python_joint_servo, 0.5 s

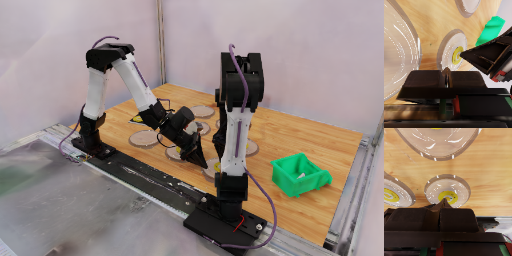R joints 33 88 49 -42 5 34, 203 -162 37, 16 2 -99, -2 -100 -3, 0. L joints -70 108 45 21 -12 -87, 154 -117 21, 44 -61 -66, 19 -66 73, 0. Camera -532 -560 621, 71 51 -49, 59 -81 0
right.servo_j([0.578, 1.541, 0.858, -0.737, 0.080, 0.594])
right.gripper.move(0.000)
left.servo_j([-1.223, 1.887, 0.792, 0.359, -0.206, -1.517])
left.gripper.move(0.000)

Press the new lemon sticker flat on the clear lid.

right.servo_j([0.572, 1.599, 0.855, -0.743, 0.087, 0.591])
left.servo_j([-1.218, 1.905, 0.791, 0.286, -0.208, -1.497])
